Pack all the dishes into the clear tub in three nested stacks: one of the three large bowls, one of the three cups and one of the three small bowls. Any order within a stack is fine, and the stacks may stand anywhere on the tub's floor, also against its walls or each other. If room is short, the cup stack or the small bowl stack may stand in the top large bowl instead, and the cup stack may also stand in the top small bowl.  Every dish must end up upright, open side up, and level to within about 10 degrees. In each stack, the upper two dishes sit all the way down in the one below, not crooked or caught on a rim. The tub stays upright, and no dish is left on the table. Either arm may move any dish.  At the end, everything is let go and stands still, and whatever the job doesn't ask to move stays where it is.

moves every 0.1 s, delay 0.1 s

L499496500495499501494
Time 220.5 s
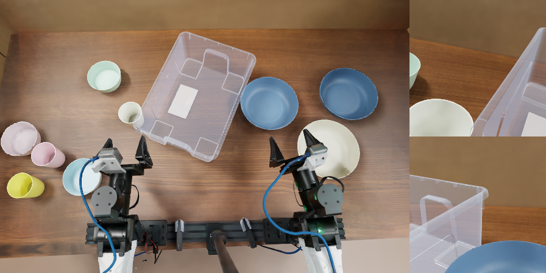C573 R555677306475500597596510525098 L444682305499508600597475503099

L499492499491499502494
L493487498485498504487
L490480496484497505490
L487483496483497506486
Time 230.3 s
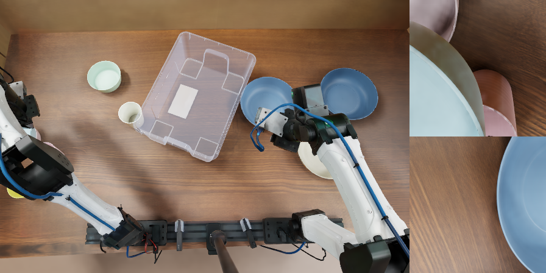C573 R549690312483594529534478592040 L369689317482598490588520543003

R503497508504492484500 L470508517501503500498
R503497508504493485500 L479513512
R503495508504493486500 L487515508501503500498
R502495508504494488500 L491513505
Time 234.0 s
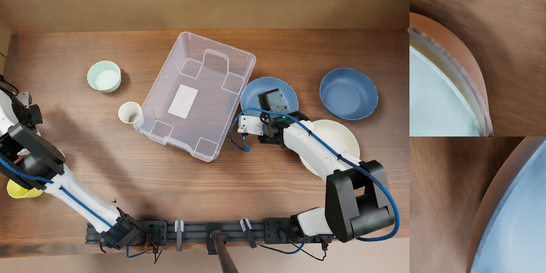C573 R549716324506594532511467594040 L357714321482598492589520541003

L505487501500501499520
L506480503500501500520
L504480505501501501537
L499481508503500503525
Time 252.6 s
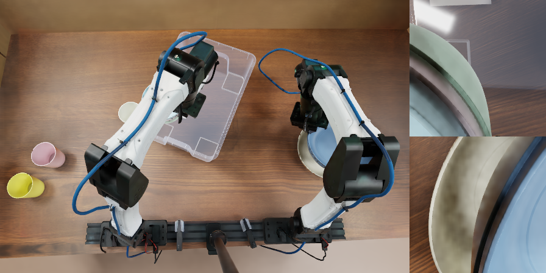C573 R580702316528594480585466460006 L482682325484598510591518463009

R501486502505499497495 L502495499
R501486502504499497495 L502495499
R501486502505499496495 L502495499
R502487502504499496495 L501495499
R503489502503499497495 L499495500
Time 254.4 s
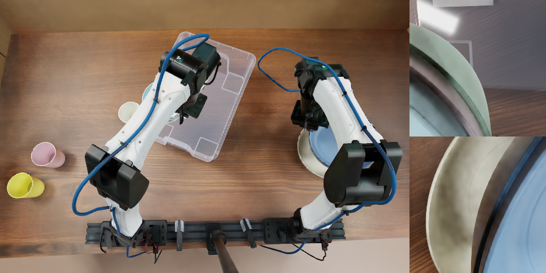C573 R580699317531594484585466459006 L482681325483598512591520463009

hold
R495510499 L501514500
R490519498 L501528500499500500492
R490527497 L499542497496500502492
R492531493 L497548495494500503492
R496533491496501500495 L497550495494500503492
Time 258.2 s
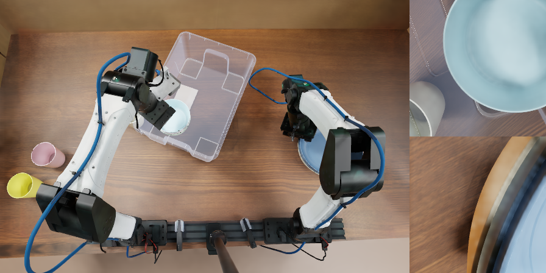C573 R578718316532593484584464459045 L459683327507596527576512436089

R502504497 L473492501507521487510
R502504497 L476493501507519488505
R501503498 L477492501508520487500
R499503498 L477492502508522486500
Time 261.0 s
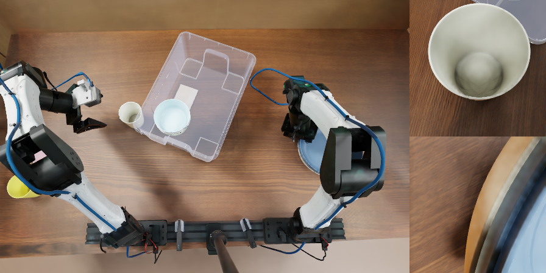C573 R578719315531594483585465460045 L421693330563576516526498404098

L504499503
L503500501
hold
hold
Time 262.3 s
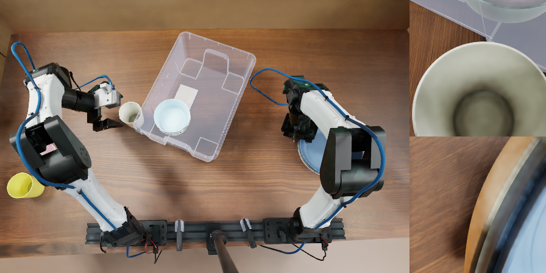C573 R578719315531594483585465460045 L433704333566574509514500401098

L510513500
L509511500
L508508500
L505505500
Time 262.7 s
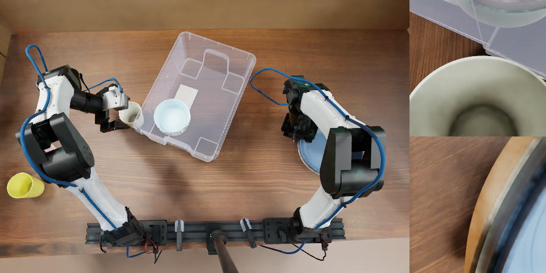C573 R578719315530594483585465460045 L436708334566575508512500401098

L505505500
L505505500
L506505500
L506505500
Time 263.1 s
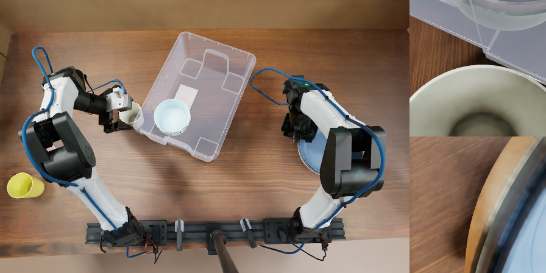C573 R578719315530594483585465460045 L438710334566575508512500401098

L503502500
hold
hold
hold
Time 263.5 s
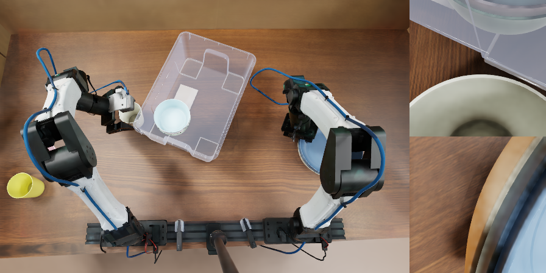C573 R578719315530594483585465460045 L439711334566575508513499401098

R500500500500500500460 L500499500499499500465
R500501500500500500460 L500499500499499500465
R500501500500500500481 L500499500499499500483
R500501499500500500490 L500500500500499500488
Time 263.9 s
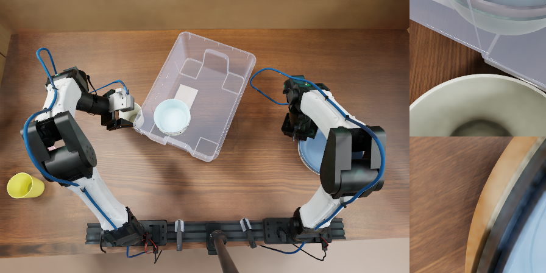C573 R578719315531594483585465460011 L439711334566574508514498401076

R500501499500500500490 L494487502500500500488
R500501499500500500490 L488473504500500500488
R500487499 L475462496
R500473499500498500490 L465460487505499502490
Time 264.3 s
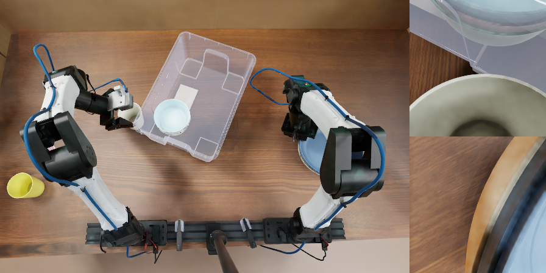C573 R578719315531594483585465460011 L439705332568573504514493401076

R500459501501492500490 L460469478506493503490
R502449505504486499490 L461472479509488505490
R503449507506485498491 L471476481508488505490
R501447508506481498491 L475481479505485504490
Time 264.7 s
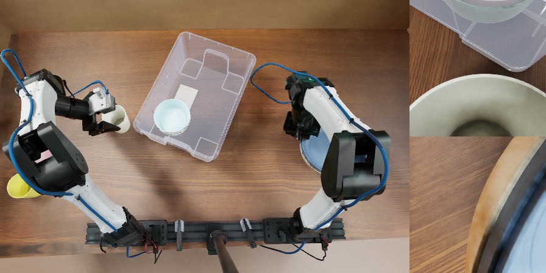C573 R578709314529594483588467467011 L428698325567573514525495403076

R498447507505478497491 L474485478503482503490
R498455506504481496491 L479486481501484502490
R494454508505479496491 L478484482502483502490
R491452507505478495491 L477485480502481502490
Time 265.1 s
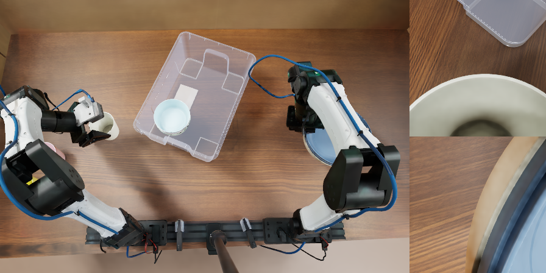C573 R575699316529595488593469482011 L422696319562574524540496409076

R492457506505481495491 L480486482502483501490
R487456509507480496491 L479485482502482501490
R483456509506479496491 L478486480502481501490
R486462508506482496491 L480487483502483501490
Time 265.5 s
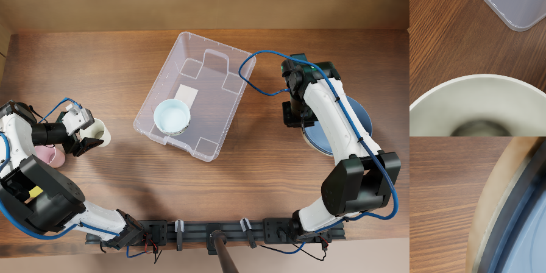C573 R568690318530595494595470501011 L415694312557574535557495418076

R481465510506481496491 L479486481502482502490
R477468509505480495491 L478486479502481502490
R481472508505482495491 L481487482502484502490
R478477511504481495491 L480486482502483502490
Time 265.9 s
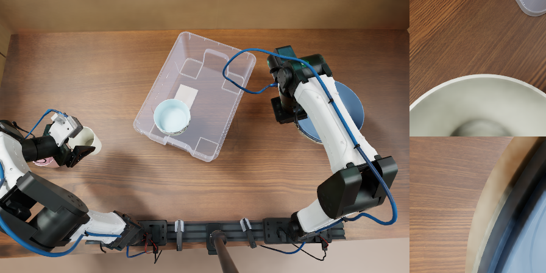C573 R559682321529596504594471517011 L409691305549575545572495430076

R476480511502480495491 L478487480502481502490
R479482510502483495491 L480488482502483502490
R476482510504482496491 L480487481502482502490
R474480511505481496491 L478488478501481501490
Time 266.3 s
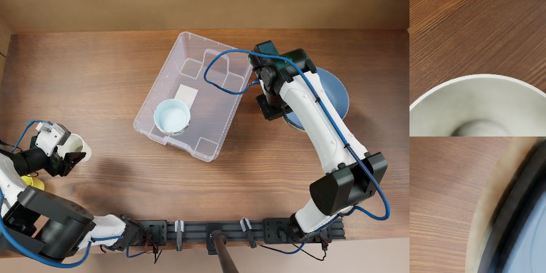C573 R550679324528596508590470533011 L404689300540575553583496444076

R478482510505483496491 L481489481501484502490
R476481510505482496491 L480488480501483502490
R474480511506480496491 L478488478501481502490
R479481510506483496491 L481489481501483502490
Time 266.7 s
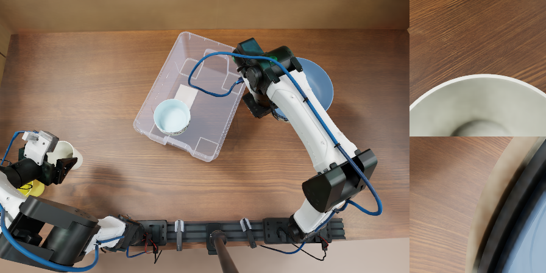C573 R541676326526596515584470546011 L398688294531575559591495458076

R476480510507482496491 L481489480501482502490
R473479512507481496491 L479489477501480502490
R479481510507483496491 L481489480501483502490
R476481510507482497491 L481488479501483502490
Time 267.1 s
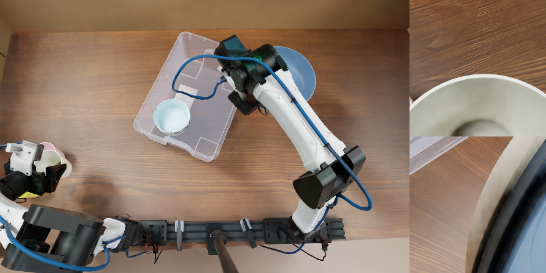C573 R530673329522595522574469559011 L392686288518575563597496477076

R473479512508480497491 L478488477501481502490
R477480512508483497491 L481489480501484503490
R474480511508482497491 L481488479500483502490
R471479513509481498491 L479488476500480502490
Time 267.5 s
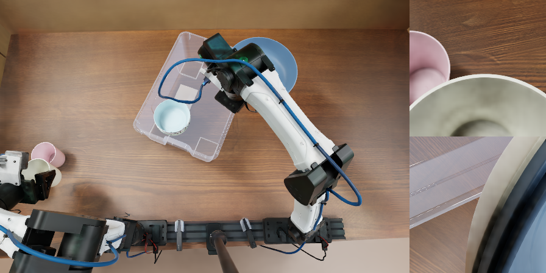C573 R520671332516594529562468571011 L386684281506575566600495496076

R476480511508484498491 L481489479500483503490
R473482511508482498491 L480488477500482503490
R469483513509480498491 L478488474499480502490
R474485510508483498491 L481489477499483502490
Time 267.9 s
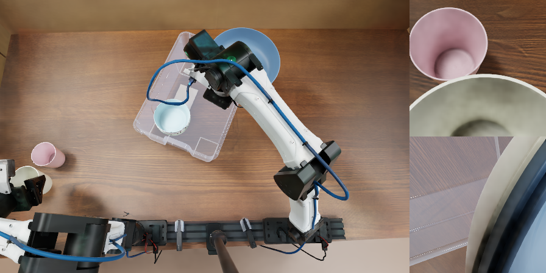C573 R510669336510593536549464580011 L379682275493574566599495515076

R471492509507481498491 L479488476499482503490
R471496509506481498491 L476487474498480504490
R475496509505483498491 L479487476498482504490
R484502504502484496491 L483491478498484503490
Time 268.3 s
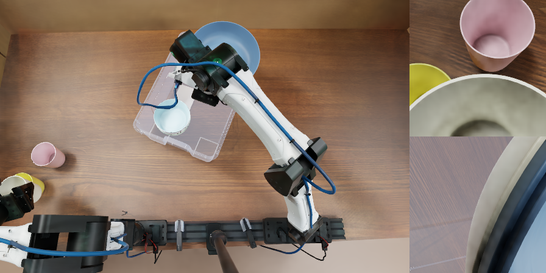C573 R501671338505592539534462586011 L374681269482575564594495532076

R491504502501486496491 L484494480498485503490
R495505501501487496491 L486496480498485503490
R498508499500489495491 L490498483498487502490
R499505498500491496491 L494498486498490501490
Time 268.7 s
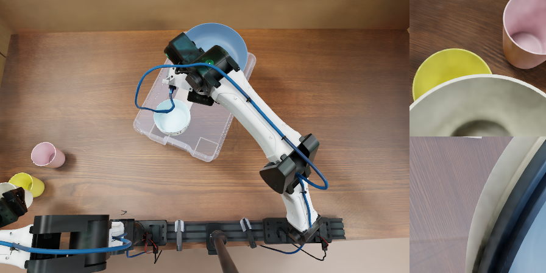C573 R498676339503593537523463590011 L369681265473574561590496544076

R500501499500494497491 L496500489498492501490
R500501499501495498491 L498502490498494502490
R501503500501496498491 L499504491498494502490
R501504499500496498491 L498503491498495503490
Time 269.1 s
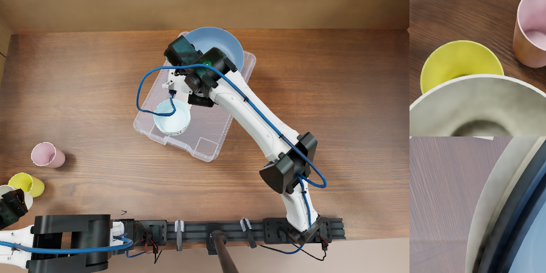C573 R497679339503593536518464592011 L369683264471575560587495548076

R502501499500497498491 L498503491498495503490
R502500500501497498491 L498501492498495503490
L499499492497496503490
R502498500 L498496492497497503490
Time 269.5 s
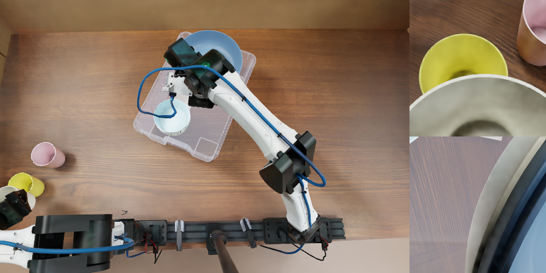C573 R497680339503594534516466593011 L369686264470575559586495550076

R501496501 L498495492498497503490
R501495501 L498495493498497503490
R502496501 L498494493498498503490
R502496501 L498495494498498503490
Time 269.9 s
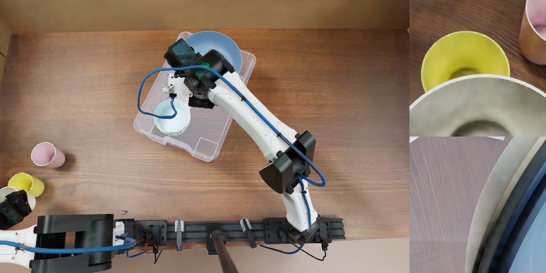C573 R497680339503594534514466593011 L369685264469575559586496551076

R502496501 L498497496
R502494500 L499498497
R502494500 L499499499
R501495500
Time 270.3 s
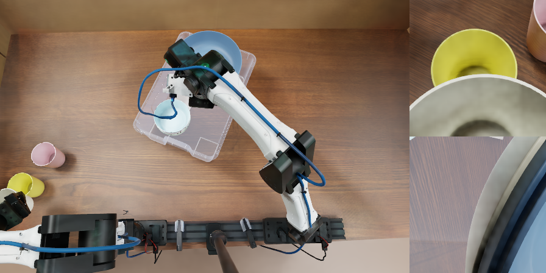C573 R498681339504594535514465593011 L368685262467575557585498553076

R501495500
R500495499
R500495499
R501509496 L491500512
R502523493499500500491 L483501523
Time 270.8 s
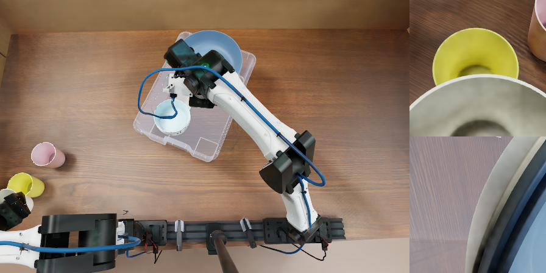C573 R498682339504593536514464592011 L367684262465575556585500553076

R503535491 L479506532
R502539493497500499491 L477511535500500496490
R501538495498501499491 L476511535500499496490
R500523496 L482507524500498497490
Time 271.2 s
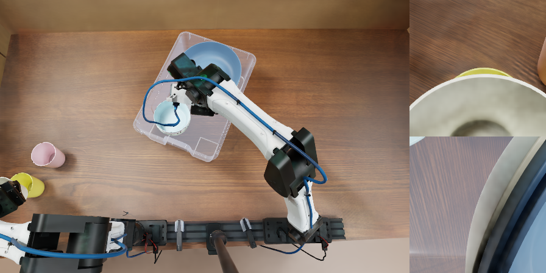C573 R499696338506594534513466593011 L360687273466574557586500551076

R499523496 L489518514500498498490
R498528498499500501491 L493530507
R500533496 L500542505499499496490
R500530496 L507548505499500492490
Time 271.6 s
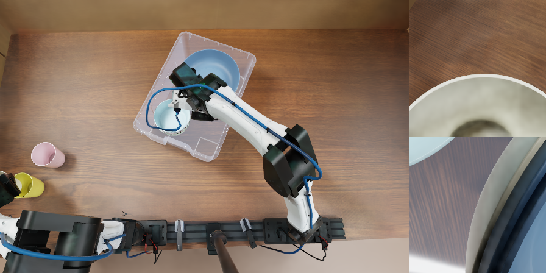C573 R499705338506594534513466593011 L356692275461572557584503553076

R499528497 L508542504499501493490
R499521497 L506528505499501495490
R500522496 L506524505499501496490
R500524496 L505523505499501497490
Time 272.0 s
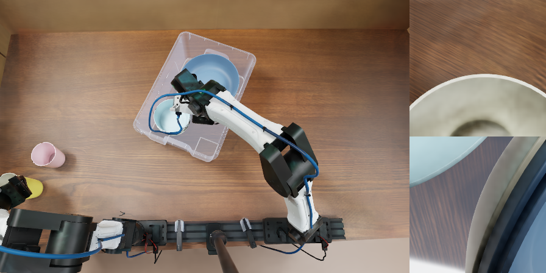C573 R499709338505594535513465593011 L356700276462573557584501554076

R500522496497500499491 L506523504499501495490
R500518496497500499491 L507520503499501494506
R499516497497500499491 L505514504499502496500
R499515497497500499491 L505511504499502497519
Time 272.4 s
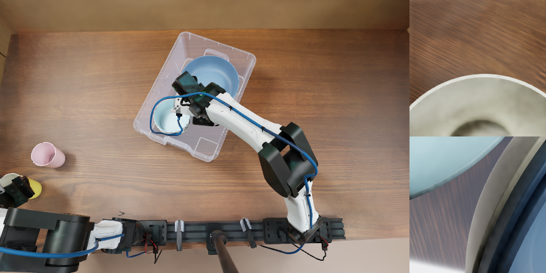C573 R499711338505594535513465593011 L356703276463574557584501554076

R500515496497500499491 L505512504499502497519
R500515496497500499491 L505516503499502497511
R500514496496500499491 L505517502499501497500
R499511497497500499491 L504515501
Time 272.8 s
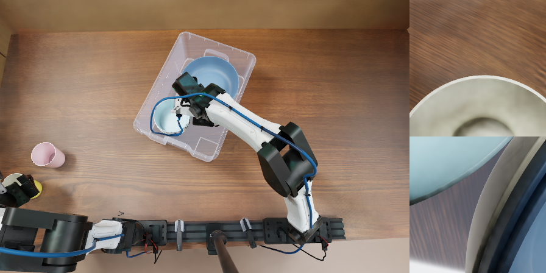C573 R499713337506594534513465593011 L357706276465575557584499554094

R499506498 L503510501
L503510501
R499498499 L503511500
R499498500 L503512500
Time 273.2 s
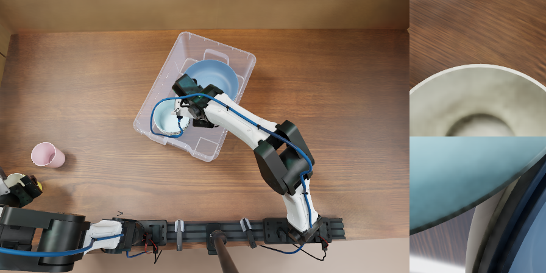C573 R499715337506594532513467594011 L357708276465574557584499554094

R499498500 L503511500
R499498500 L502508500
R499498500 L502505500
R499498500 L501504500
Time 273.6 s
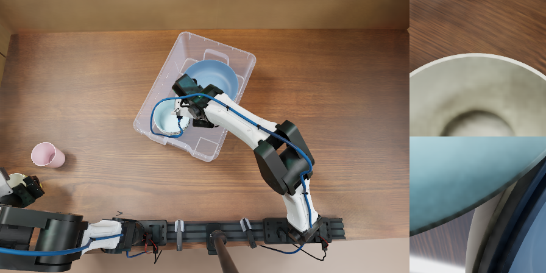C573 R499715337506594532513467594011 L358710276465575557584499554094

R499498500 L501504500
L502504500
R500498500 L501503500
R500498500
hold
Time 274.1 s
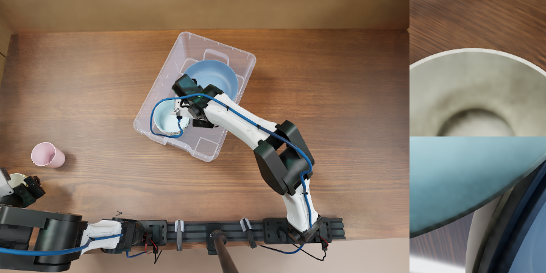C573 R499715337506594532513467594011 L358711276466575556584498554094

hold
hold
hold
hold
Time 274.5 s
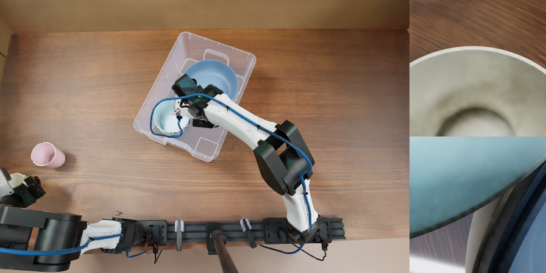C573 R499715337506594532513467594011 L358711276466575556585498553094

hold
R500499501500501501531 L500500500500500500469
R500500501500501501531 L500500500500500500469
R500499500500500501520 L500500500500500500485
L500500500500500500486
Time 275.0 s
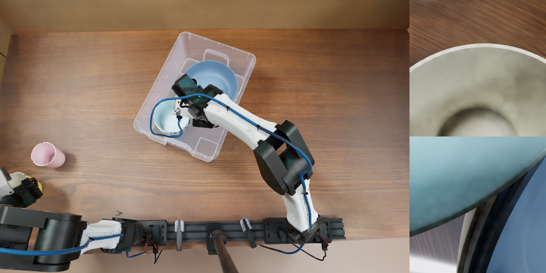C573 R499715337507594533513467593040 L358711276466575556585498553077

R499486497 L500495500500500500487
R499474495 L500489500500500500487
R497459494 L501483500
R493451496502501503500 L500476501
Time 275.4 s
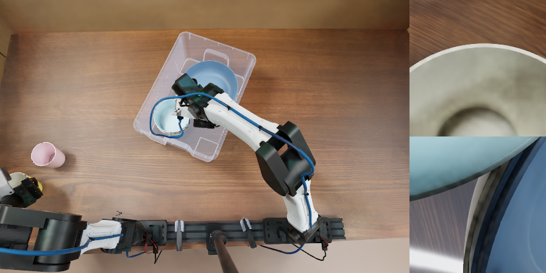C573 R500710335508595530513469594040 L359711275468576556585496553077

R493452495502501503500 L498470502501500503490
R497451497501508504500 L499460504501503506490
R502450497499515505500 L501452505502505507490
R511455499499520507500 L502451506502509508490
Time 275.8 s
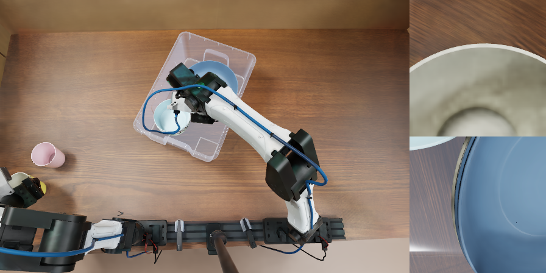C573 R500692332509595530518469593040 L363706275472579555585493552077

R519466500499522508500 L502453507503511509490
R521482499498518506500 L501461508504510508490
R528485499498518507500 L503462508504511508490
R533485496498519507500 L505461508504512507490
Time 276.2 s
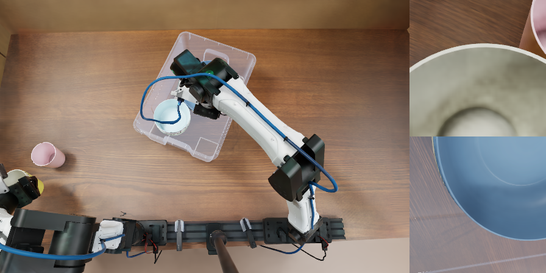C573 R506682332510595529537469588040 L366699276478579557589493545077

R532490493497516506500 L503462507504510508490
R535498491496517506500 L503460508505511509490
R538505489495518506500 L506460508504511508490
R533507491495516505500 L504463507504510508490
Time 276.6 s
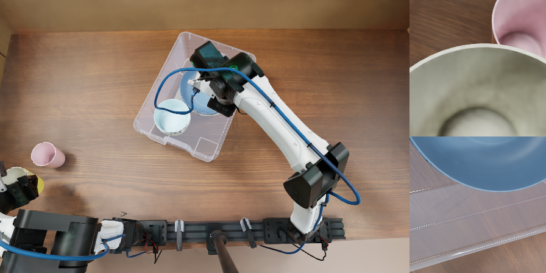C573 R518677330510596528553471580040 L370693276484579560593492535077

R534505491496516506500 L504462508505511509490
R535506490496517506500 L507461508505512508490
R532507491496515506500 L506463508505511508490
R533506492497516506500 L505467508505511508490
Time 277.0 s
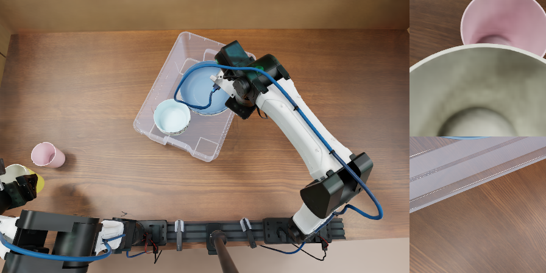C573 R530676328511596526568474569040 L372687277489578562596493526077

R534507491497516507500 L507471508505511507490
R530508491497515506500 L506475508505510507490
R527508492497513506500 L502483507504508507490
R522509492497511505500 L500489506504506506490
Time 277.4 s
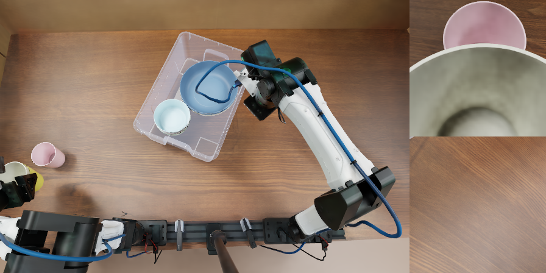C573 R540675327510596525579477557040 L374684278493577563598495517077

R521510493496510505500 L500492506504504504490
R517509494497509505500 L501494506504504503490
R514509495497507504500 L502495505504503502490
R508509495497505503500 L502496505504502501490
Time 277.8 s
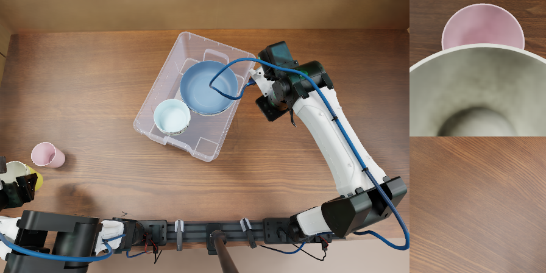C573 R547675325510596525585479548040 L374684278493577564599498514077

R507510495496503503500 L502497505504502501490
R507511496496503503500 L502498505503501500490
R509510496497503503500 L502499504503501500490
R509510496497502503500 L502499504503501500490
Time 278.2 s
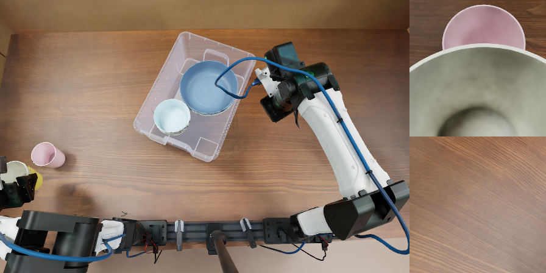C573 R550676325510597524587480546040 L374684278492577564599498514077

R509509495497502503500 L502500504503501500490
R506509496497501502500 L502499504503501500490
R502509496497500502500 L503498504503501499490
R500510497496499502500 L503497504503501499490
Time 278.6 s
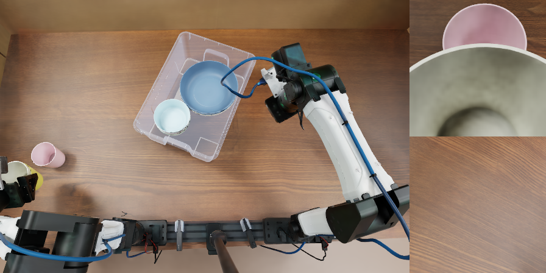C573 R552676324510596525588480543040 L374685278492577564599499513077

R500510497496499502500 L503497504503501499490
R500509497496499502500 L502497504503501500490
R500509497496499502500 L502498503
R500508498497499501500 L502499502
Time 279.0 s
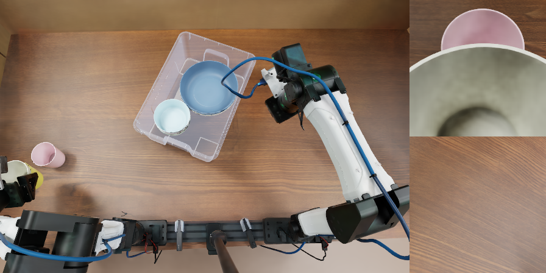C573 R552677324509597523588482543040 L374684279493575566599498513077

R500506499
R500505500
R500503500
R500502500
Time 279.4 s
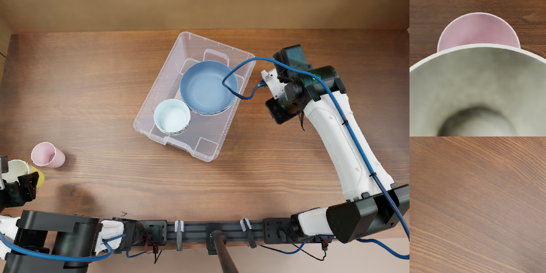C573 R552678323508597522588483544040 L375684279494575566599497512077

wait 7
L498499512
L497499524
L497501534
L496504536499496496490
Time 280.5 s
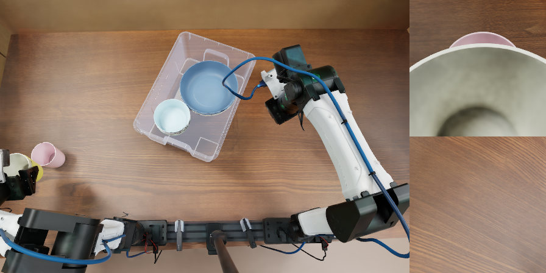C573 R552678324508597522588483545040 L374683287493573568600503508077

L495506534498494494490
L495520528497493493490
L492532523497493494490
L495534514496494493490
